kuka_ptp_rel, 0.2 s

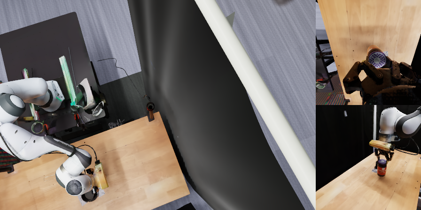R joints -6 24 28 -111 -15 134 116, 585 214 157, 1 1 -100, 100 4 1, 66. Camera 543 613 1545, -20 6 -98, 29 96 0

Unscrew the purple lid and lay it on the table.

PTP_REL {A1 1.92, A2 2.57, A3 -0.67, A4 4.04, A5 -0.59, A6 -1.54, A7 0.78}
GRIP(25.5)
